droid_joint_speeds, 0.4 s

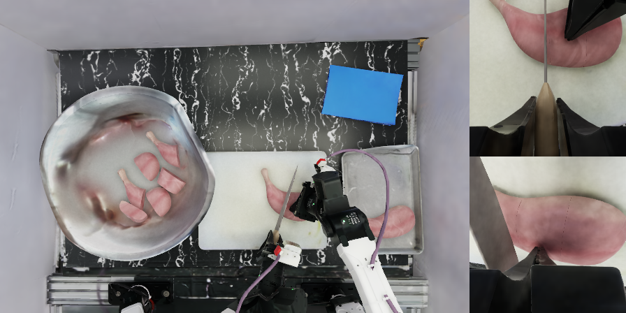R joints 14 100 68 -49 -15 34, 290 -171 58, 7 27 -96, -30 -91 -28, 0. L joints -75 111 75 -16 -44 -39, 210 -111 81, 78 -26 -57, -32 -95 -1, 20. Camera 455 0 852, -2 1 -100, 0 -100 -1

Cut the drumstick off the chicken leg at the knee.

[0.00, 0.01, -0.02, 0.03, 0.00, 0.01, 1.00, 0.00, 0.02, 0.01, 0.00, 0.00, -0.01, 1.00]
